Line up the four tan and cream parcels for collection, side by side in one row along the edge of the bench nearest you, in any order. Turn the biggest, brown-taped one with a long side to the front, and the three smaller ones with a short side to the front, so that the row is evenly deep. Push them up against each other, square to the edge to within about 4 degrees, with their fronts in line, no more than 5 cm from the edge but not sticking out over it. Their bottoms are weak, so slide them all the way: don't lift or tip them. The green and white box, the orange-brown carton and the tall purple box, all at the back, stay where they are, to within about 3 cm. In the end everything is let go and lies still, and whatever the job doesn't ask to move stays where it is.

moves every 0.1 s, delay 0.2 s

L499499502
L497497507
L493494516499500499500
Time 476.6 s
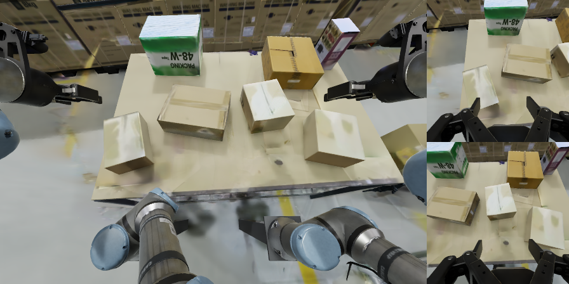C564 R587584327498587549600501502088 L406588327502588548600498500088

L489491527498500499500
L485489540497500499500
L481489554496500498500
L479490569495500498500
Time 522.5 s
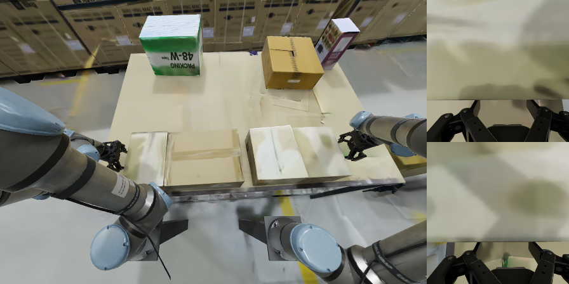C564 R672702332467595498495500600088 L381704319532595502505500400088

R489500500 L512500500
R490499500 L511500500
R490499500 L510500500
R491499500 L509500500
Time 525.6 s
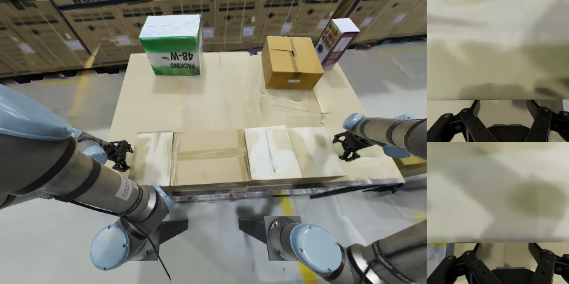C564 R664702331467595498495500600088 L389704319532595502505500400088

R496499500 L504501500
R496500500 L504500500
R496500500 L504500500
R496500500 L504500500
R496500500 L504500500
R496500500 L504500500
R501499500 L499501499
R506499501 L494501499
R511497501 L490498499
R515495501 L486496499
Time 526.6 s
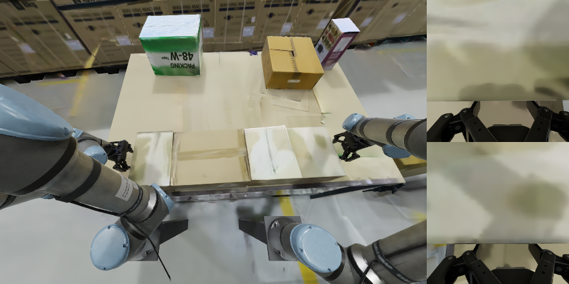C564 R664702331468595498495500600088 L389704319532595502505500400088

R517471501 L482471499
R518448500 L481448499
R518427500 L480427499
R519412501 L480413499
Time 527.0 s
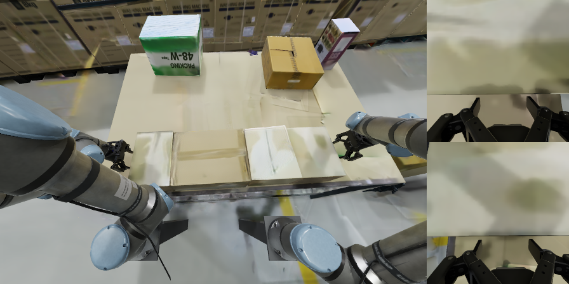C564 R666701331467594498495500600088 L387703319533594502505500400088

R514428500 L485430499
R514425500 L485426499
R514422500 L485423498
R511438500 L488439499
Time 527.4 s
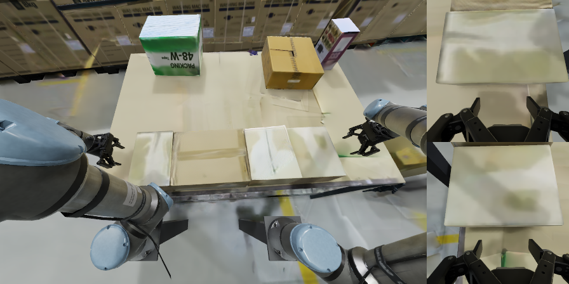C564 R671682332467594498495500600088 L382684319533594502505500400088

R508455500 L491455499
R505473499 L495474499
R503485499 L497486499
R501493500 L498493500
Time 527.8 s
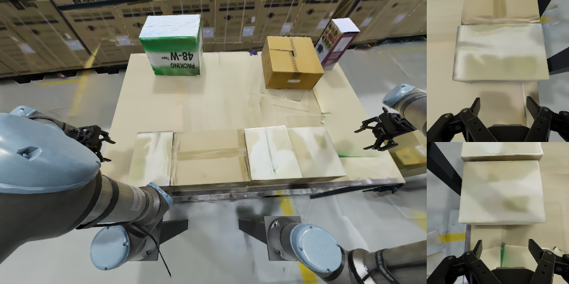C564 R674667332467594498495500600088 L379669319533594502505500400088

L499497500
R499503500 L499498500
R499505500
R499505500
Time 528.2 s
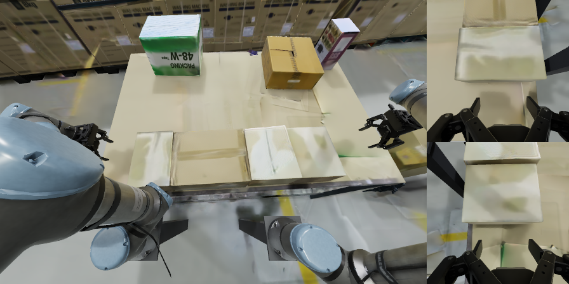C564 R675663332467594498495500600088 L379667319533594502505500400088

R499505500
R499504500
R499503500
R500502500
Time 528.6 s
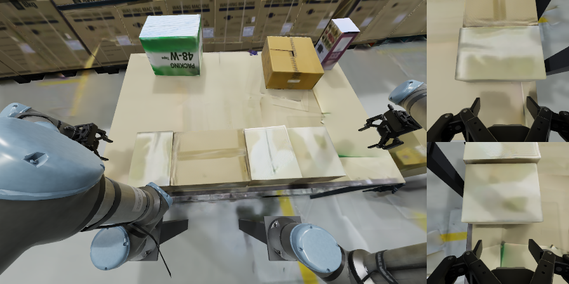C564 R675664332467595499495500600088 L379666319533594502505500400088

hold
hold
hold
hold
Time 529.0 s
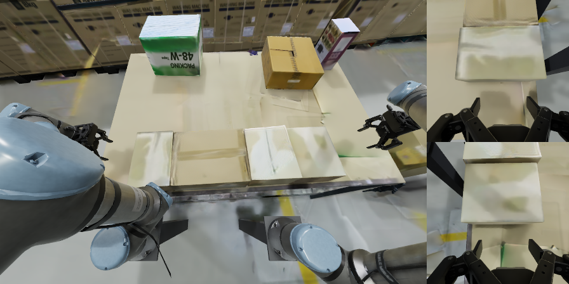C564 R674665332467594498495500600088 L379666319533595502505500400088

hold
hold
hold
hold
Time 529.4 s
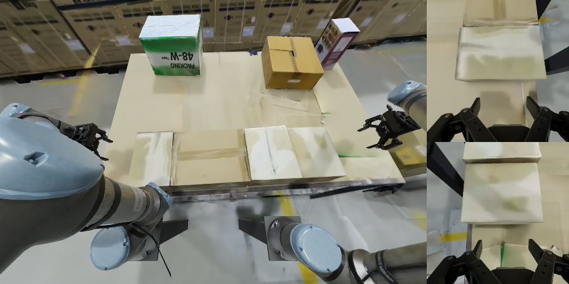C564 R674665332467594498495500600088 L379667319533594502505500400088

hold
hold
hold
hold
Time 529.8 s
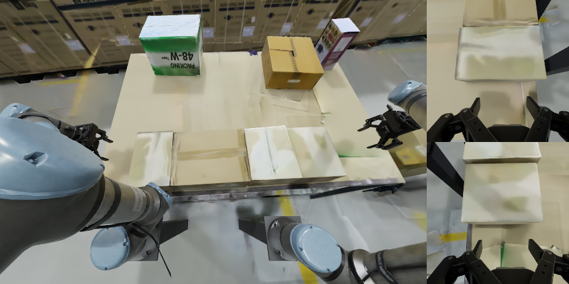C564 R675665332467594498495500600088 L379667319533594502505500400088

hold
hold
hold
hold
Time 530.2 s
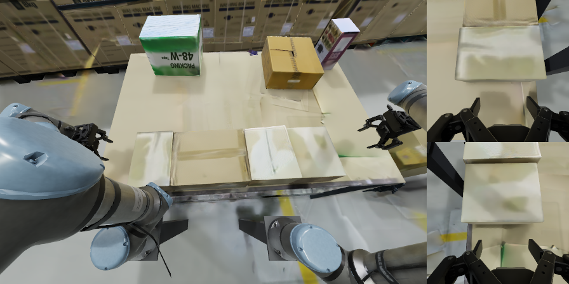C564 R675665332467594498495500600088 L379667318533594502505500400088

done
